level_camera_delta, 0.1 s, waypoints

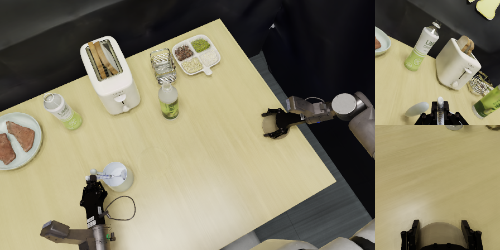R 283 954 364, -79 61 -1, -1 0 100, 70. L -280 829 147, -26 14 96, 77 -57 29, 9. Camera 966, 0 93 36, 100 0 0

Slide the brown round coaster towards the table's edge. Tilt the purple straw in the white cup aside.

R504500502500501499499 L500499500500500499491
